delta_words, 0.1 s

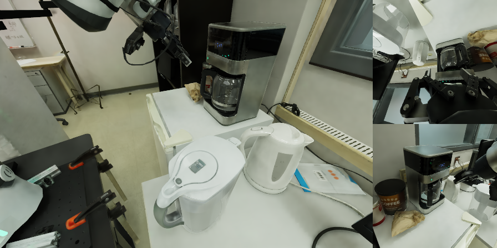R 5 144 536, 66 75 2, -5 3 100, 88. Camera 414, -1 61 79, 100 2 0

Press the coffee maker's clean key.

R left 23 up 2 near 13 tipaway 1 open 1
